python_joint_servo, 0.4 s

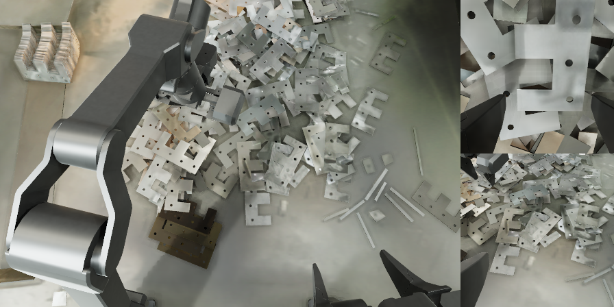R joints 6 7 47 -74 -4 -2, 105 -148 208, 81 16 -56, 18 -98 -2, 86. L joints -13 117 89 -56 5 8, 394 65 42, 8 -11 -99, -36 -93 7, 59. Camera 139 6 615, 27 -1 -96, 0 -100 1
right.servo_j([0.106, 0.128, 0.822, -1.294, -0.072, -0.029])
right.gripper.move(0.086)
left.servo_j([-0.226, 2.034, 1.546, -0.977, 0.083, 0.134])
left.gripper.move(0.059)

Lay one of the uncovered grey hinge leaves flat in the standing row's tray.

left.servo_j([-0.224, 2.048, 1.528, -0.950, 0.090, 0.131])
left.gripper.move(0.048)
